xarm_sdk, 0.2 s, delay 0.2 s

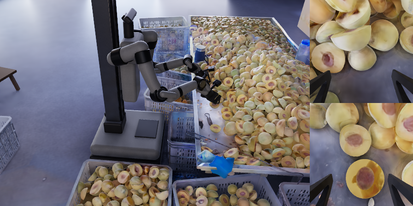R 570 45 455, 43 48 -77, 73 -68 -1, 80. L 548 231 464, 67 -5 -74, -7 -100 0, 88. Base. Camera 353 -1499 1461, -9 82 -56, 99 11 0
right.set_servo_cartesian([570.1, 44.8, 454.9, -179.0, -40.0, 46.3])
right.set_gripper_position(760)
left.set_servo_cartesian([547.8, 231.0, 463.8, -180.0, -42.4, -4.2])
left.set_gripper_position(834)
base.move(0.0, 0.0, 0.0)

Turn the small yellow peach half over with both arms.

right.set_servo_cartesian([568.1, 42.1, 462.6, -179.1, -40.0, 46.3])
right.set_gripper_position(766)
left.set_servo_cartesian([547.8, 231.2, 463.8, -179.9, -42.4, -4.3])
left.set_gripper_position(850)
